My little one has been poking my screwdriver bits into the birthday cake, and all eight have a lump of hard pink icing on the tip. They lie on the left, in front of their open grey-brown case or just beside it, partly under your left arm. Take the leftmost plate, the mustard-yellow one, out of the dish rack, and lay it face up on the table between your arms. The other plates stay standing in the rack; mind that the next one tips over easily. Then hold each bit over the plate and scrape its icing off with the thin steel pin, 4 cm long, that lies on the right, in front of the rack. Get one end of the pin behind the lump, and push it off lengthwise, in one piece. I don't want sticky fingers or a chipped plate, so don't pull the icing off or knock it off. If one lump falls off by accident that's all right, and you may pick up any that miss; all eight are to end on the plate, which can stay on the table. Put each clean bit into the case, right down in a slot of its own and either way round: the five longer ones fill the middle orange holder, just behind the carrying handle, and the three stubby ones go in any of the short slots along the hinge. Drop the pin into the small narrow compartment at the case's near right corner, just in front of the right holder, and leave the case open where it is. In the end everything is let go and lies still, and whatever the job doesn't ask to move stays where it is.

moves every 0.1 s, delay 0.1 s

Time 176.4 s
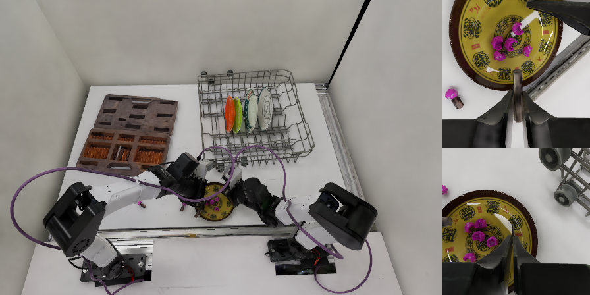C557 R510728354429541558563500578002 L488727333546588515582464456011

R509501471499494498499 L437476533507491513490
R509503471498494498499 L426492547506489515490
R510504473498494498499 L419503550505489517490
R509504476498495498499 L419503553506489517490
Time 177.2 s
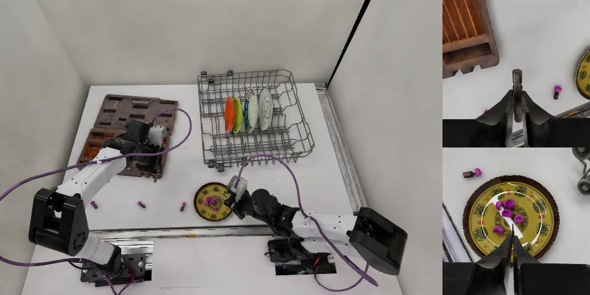C557 R512724343423539550554500584002 L449720365519590540597489477011

R501503495 L424501561508489515490
R502504495 L430505557507491512490
R502504495 L437510553507493510490
R502504495 L451517542504496505490
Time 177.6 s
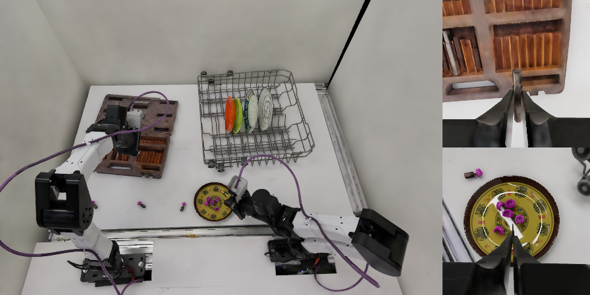C557 R512724343422538550554500584002 L427721383503588547599502490011

R501504495 L462522534503499502490
R501503496 L472522525
R500502497 L480519520501501500490
R500500499 L488513513501501499490
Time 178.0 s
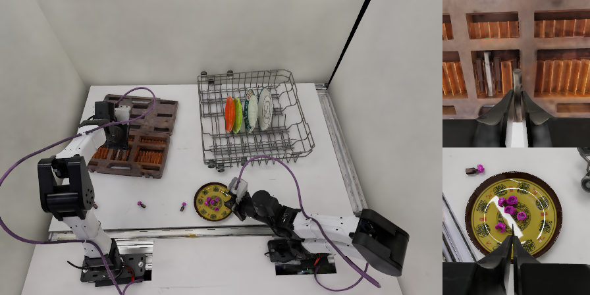C557 R512725341422539549553500585002 L413729391497588547600506494011

L493508509500500499490
R500498501 L497505505
L498503504
L499503504
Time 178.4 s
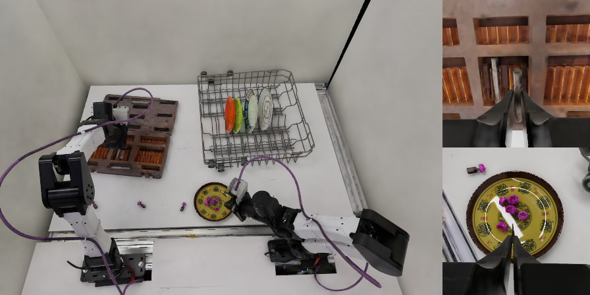C557 R512725341422539549553500585002 L412731393497588547600507494011

L499503504
L499503504
L499503504
L499503503
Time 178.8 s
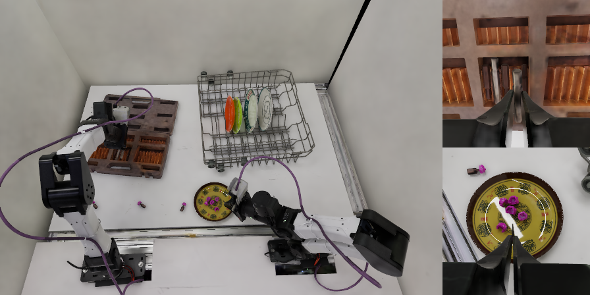C557 R512725341422539549553500585002 L412731393497588547600506494011

L500501502
L500500501
hold
hold
